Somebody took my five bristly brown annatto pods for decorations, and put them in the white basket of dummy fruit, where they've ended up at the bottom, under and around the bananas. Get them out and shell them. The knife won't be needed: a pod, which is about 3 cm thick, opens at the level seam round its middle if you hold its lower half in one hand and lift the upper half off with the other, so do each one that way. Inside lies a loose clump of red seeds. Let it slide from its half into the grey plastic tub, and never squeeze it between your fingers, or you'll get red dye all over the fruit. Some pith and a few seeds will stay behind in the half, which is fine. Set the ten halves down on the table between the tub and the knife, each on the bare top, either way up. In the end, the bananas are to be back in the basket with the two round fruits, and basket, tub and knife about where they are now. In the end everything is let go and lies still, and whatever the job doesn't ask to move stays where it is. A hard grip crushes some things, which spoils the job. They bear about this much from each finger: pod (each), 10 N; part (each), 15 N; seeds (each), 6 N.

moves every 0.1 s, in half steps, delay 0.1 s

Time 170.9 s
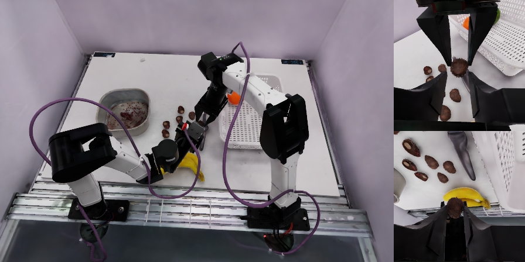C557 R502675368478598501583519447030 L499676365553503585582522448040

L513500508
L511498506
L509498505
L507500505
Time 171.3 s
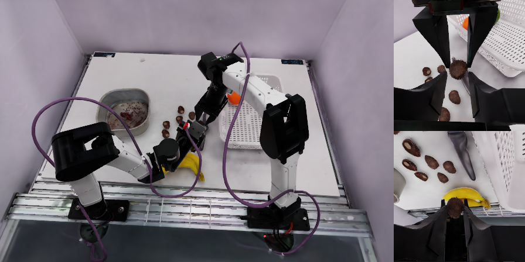C557 R502675368478598501583519447030 L500677366553503585582522448040

L507498505
L507500505
L508500503
L504500501
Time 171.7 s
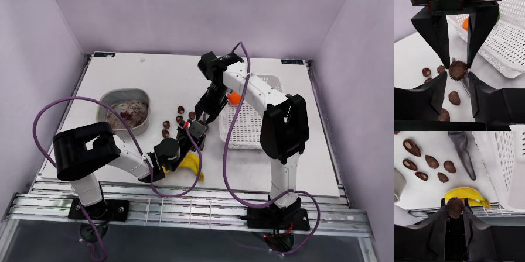C557 R502675368478598502583519447030 L501677366553503585582522448040

L502498500
hold
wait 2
L500500500500500500495
L500500500500500500495
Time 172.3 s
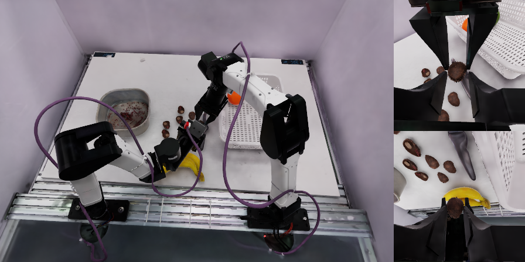C557 R502675368478598502583519447030 L501677366553502585582522448040

L500500500500500500494
L500500500500500498494
L500500500500500498494
L500500500500500500494
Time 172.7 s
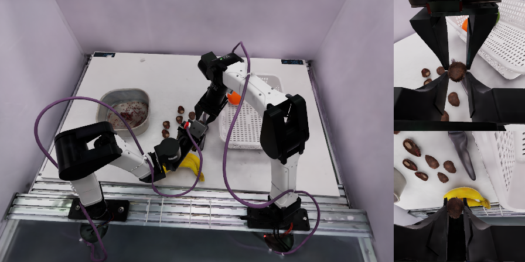C557 R502675368478598502583519447030 L501677366553502585582521448031

L500502500500500500495
L500502500500500500495
hold
L500502500500500500507
